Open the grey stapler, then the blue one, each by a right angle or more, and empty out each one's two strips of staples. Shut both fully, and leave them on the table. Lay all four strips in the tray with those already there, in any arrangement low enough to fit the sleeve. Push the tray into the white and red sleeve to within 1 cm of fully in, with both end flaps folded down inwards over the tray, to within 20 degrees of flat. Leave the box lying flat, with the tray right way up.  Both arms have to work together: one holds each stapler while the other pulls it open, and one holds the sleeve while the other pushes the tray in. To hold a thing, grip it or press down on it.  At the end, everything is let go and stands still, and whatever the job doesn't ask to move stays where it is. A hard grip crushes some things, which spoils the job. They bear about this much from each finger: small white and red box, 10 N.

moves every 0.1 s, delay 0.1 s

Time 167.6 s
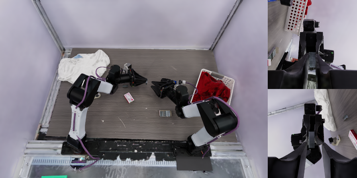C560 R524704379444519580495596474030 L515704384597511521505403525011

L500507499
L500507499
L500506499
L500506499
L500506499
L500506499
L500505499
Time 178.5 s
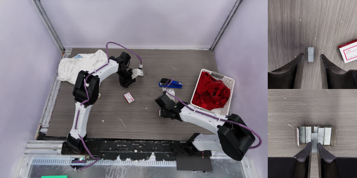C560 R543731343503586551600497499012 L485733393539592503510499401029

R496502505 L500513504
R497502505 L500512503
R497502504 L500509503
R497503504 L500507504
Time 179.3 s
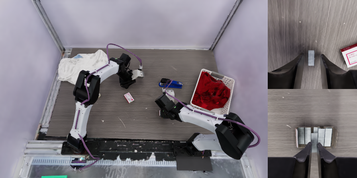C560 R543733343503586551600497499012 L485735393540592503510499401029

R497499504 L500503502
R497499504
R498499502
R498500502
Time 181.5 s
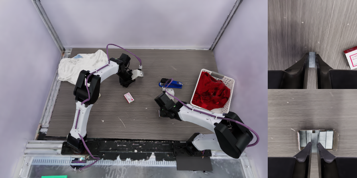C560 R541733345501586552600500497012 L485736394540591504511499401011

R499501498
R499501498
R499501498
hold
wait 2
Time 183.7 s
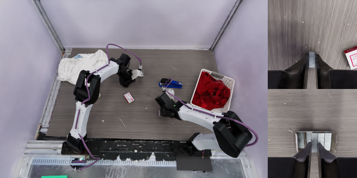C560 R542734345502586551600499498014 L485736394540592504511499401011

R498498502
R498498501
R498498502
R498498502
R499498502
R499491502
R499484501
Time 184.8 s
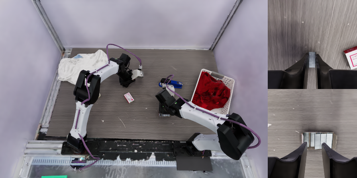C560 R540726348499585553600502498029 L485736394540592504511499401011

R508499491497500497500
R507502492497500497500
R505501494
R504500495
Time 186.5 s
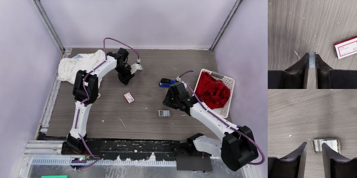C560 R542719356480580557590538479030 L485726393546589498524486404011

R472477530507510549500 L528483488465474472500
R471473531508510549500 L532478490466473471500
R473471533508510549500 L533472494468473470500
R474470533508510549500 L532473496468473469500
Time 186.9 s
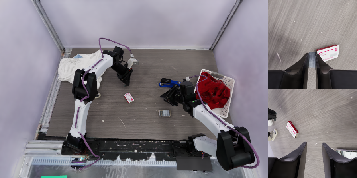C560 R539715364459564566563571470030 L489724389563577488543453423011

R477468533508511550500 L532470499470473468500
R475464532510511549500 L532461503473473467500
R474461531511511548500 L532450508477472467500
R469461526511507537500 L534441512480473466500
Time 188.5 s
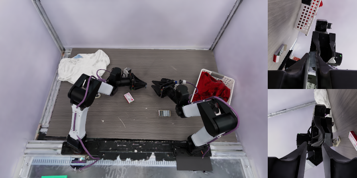C560 R525704380444519581495596473030 L515712381596520519512407535011

L502475506509501493500
L502477505509501494500
L502480504508501495500
L502484503507502497500
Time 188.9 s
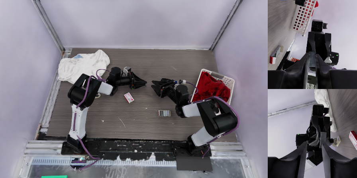C560 R524704380444519581495596473030 L515709382596516521509406532011

L502488502505502498500
L501492501503502499500
L500496499
L500499498
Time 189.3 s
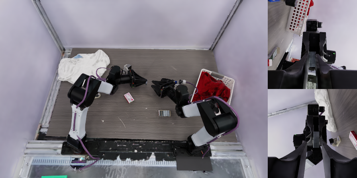C560 R524704380444519581495596473030 L515706383597512521506404528011

hold
hold
L500502500
R494502501 L500504500
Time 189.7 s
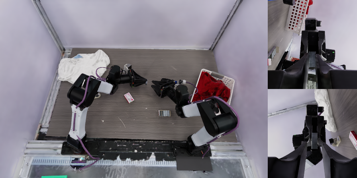C560 R524704380444519581495596473030 L515705383597512520506404527011

R490503502 L500504500
R488503503 L500504500
R491503505 L500503500
R494501507 L500503500
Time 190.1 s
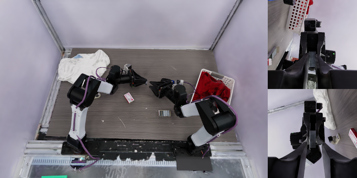C560 R521704379442520579496596472030 L515705383597512520506404527011

R494500507500503500500 L500502500
R494499507500503500494
R494499506500503500494
R495500506500503500495
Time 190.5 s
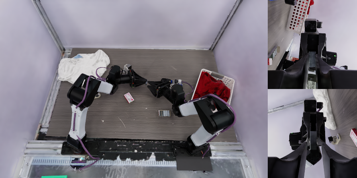C560 R518704380442520579496596473027 L515706383597513520507404527011

R498503505499503499500
R501503505499503499500
R502502505500503499500
R502502504
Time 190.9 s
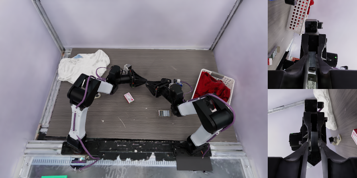C560 R517704380442520579496596473024 L515706383597513520507404527011

R502502504
R502502503
R502502503
R501501502
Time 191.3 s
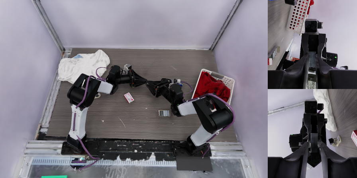C560 R517704381443520580496596473024 L515706383597513520507404527011

hold
hold
hold
R500500500500500500485
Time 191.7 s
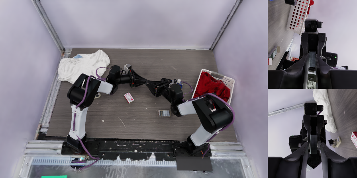C560 R517705381444520580496596473024 L515706383597513520507404527011

R500500500500500500485
R500500500500500500489
hold
hold
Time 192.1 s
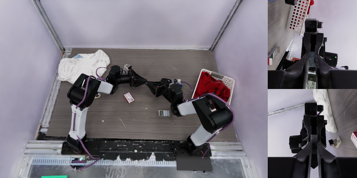C560 R517705381444520580496596473011 L515706383597513520507404527011

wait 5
L500500500500499500518
L500500500500499500518
L500500500500500500515
hold
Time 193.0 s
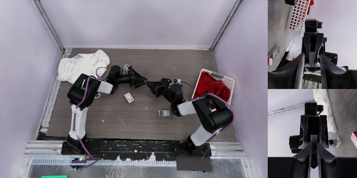C560 R517705381444520580496596473011 L515706383597513520507404527028

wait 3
L484500504500499500500
L468500508
L457504506502495507500
L453508499504493515500
R507506490499496488500 L465511485506491526500
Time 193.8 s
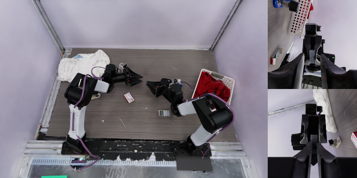C560 R517705381444520580496596473011 L506706388595515526507404527029

R514512481497492475500 L476515479507489534500
R519515471497487464500 L479526476506486540509
R522516465497484458500 L477539476503484544509
R522526462494482454500 L472549477501482546520
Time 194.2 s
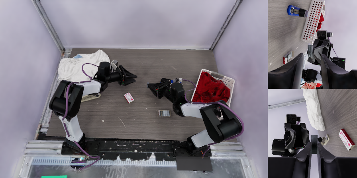C560 R520705377445531577516595473011 L499702385585533541528406517034

R522539456490482451500 L467551479501480548514
R525544454489483450500 L463549480502479548518
R527543452490483450500 L461545481503478548509
R531538453491483450500 L458541482503478548509
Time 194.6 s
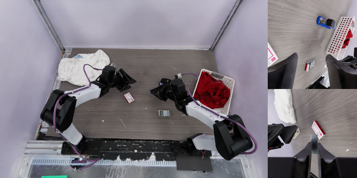C560 R523710367451556567557578476011 L494709380559558556559422519055

R534533456492484450500 L455540482504477548500
R536529458494485450500 L452537483505476549500
R538526460495485450500 L451531484506476548500
R539528463495487452500 L451526486508476548500
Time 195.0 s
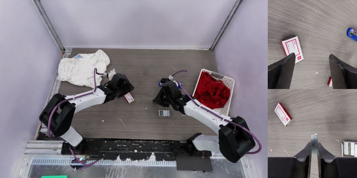C560 R527718355470578555589544487011 L487717374522570568581449527061

R539529467496489454500 L452523488508475548500
R534531478497494465500 L452521489509474548500
R528529487498498476500 L451518487510474548500
R523518496500501487500 L457511489508480537500
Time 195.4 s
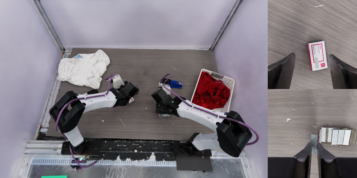C560 R532726346493587549600509499011 L480724370481566573590481540061

R519513497500502491500 L464503492507487526500
R514509497500501494500 L471496495505492516500
R512507498500501495500 L480494498504495511500
R511507497500501496500 L485496497503497509500
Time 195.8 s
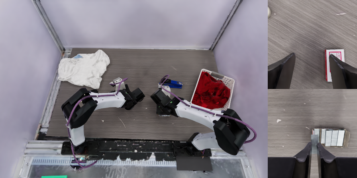C560 R535728346498587549600503499011 L474727369461556573587496550061

R511507497500501496500 L487497497502497508500
R510506497499501497500 L490498498501498507500
R507503498 L493500498500499506500
R504501500 L497502498500500504500
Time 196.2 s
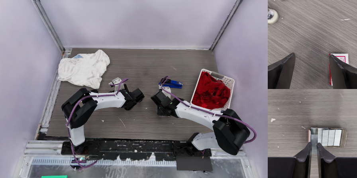C560 R536729345500587549600500499011 L471725369456553573585499552061

R502500499 L499503498
L501503498
L501502499
hold
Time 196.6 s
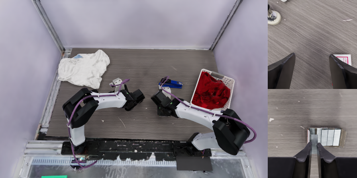C560 R537730345501587549600500499011 L470725368454551573585501552061

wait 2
R502502501501502500500
R504504502
R504504502
R501503504
R498502505
R497503504
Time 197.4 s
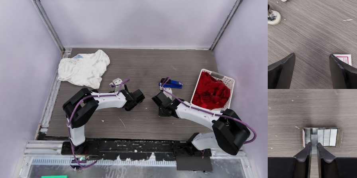C560 R539731344503587548600498498011 L470725368454551573585501552061

R497504504
R497505503
R497505504
R497505503
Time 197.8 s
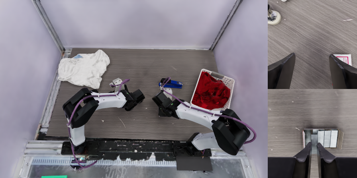C560 R539732345502587549600499497011 L470725368454551573585501552061

R497504503
R498503502
R498503502
R498503502
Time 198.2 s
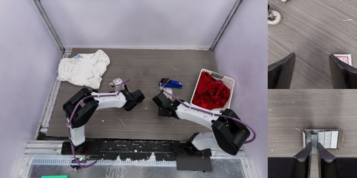C560 R539732345502587550600500497011 L470725368454551573585501552061

R498503502
R499502501
R499502499
R499502498
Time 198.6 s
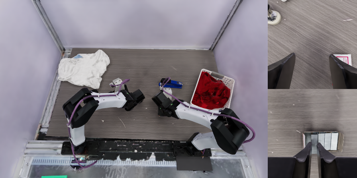C560 R538733346502586551600500497011 L470725368454551573585501552061

R499502498
R499498498
R499495498
R496494497
R494493496
R494494497
R495496497
R495497497
R495499498
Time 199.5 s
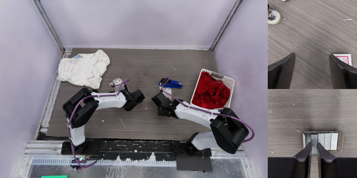C560 R538733346503586550600499497011 L470726368455551573585501552061

R496500497
R496501497
R495501497
R495501497
R496501497
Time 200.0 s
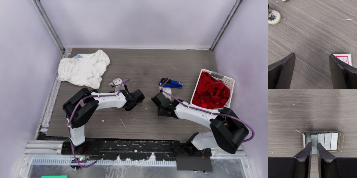C560 R538733346503586551600498497011 L470726368455551573585501552061

R495501497
R495501497
R496501497
R495501497
R496501497
R496498497
R496496497
R495495497
R495494498
R495494497
R495494497
R495494498
R495494498
R495495497
R495497498
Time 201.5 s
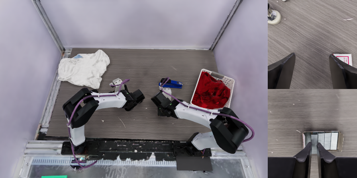C560 R538733346503586550600498497011 L470726368455551573585501552061

R495497500
R497498501
R497497502
R497497502
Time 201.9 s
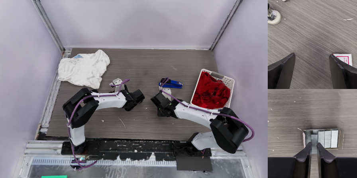C560 R538732345503587549600499497011 L470726368455551573585501552061

R497497502
R498498502
R498498502
R498498502
R498498502
R499499502
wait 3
R499500500
R498500500501499500500
R498500500501498500500
R497500500500497500500
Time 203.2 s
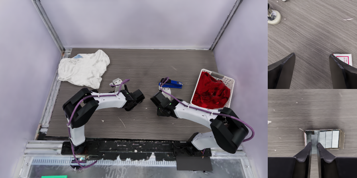C560 R537732345502587550600499497011 L470726368455551573585501552061

hold
hold
hold
hold
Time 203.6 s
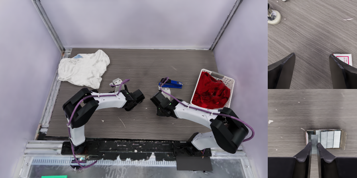C560 R536732345501587550600500498011 L470726368455551573585501552061

R501501500
R502501501
R502502501
R503503501
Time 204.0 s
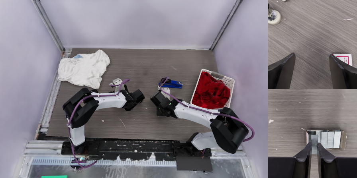C560 R536732345500587550600500500011 L470726368455551573585501552061

R503503500
R504503500
R504503499
R504503499
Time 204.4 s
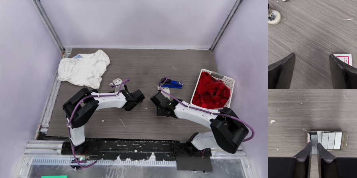C560 R536732346500587550600500501011 L470726368455551573585501552061

R504503498
R504503498
R504503498
R504503498
R504504498
R503504498
R502503499
R500502500
hold
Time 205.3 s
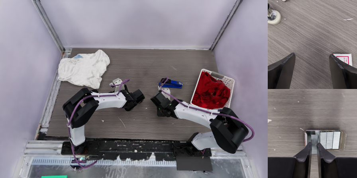C560 R537733345500587550600499500011 L470726368455551573585501552061

hold
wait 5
R500500501
R501500502
R501500504
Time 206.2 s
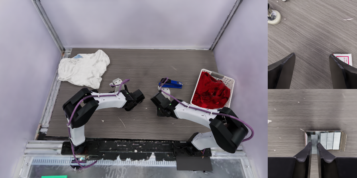C560 R537733345500587550600499500011 L470726368455551573585501552061

R501500505
R500499504
R499498503
R499498502
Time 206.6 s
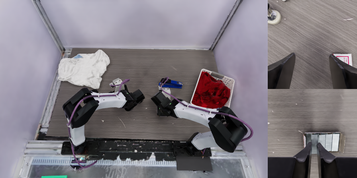C560 R537733346501587549600499499011 L470726368455551573585501552061

R499497502
R499497502
R499498502
R499498502501500500506
